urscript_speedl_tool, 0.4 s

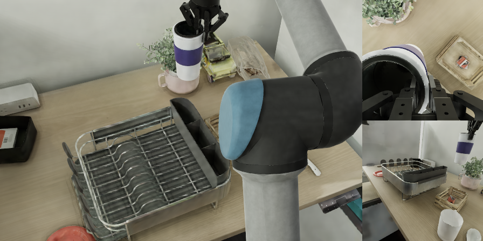R 56 631 912, -5 100 2, 93 5 -36, 11. Camera 972, 0 73 68, 100 0 0

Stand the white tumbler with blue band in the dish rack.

speedl(in_tool([-0.032, -0.051, -0.085, 0.00, 0.00, 0.00]), a=5)
rq_move(255)
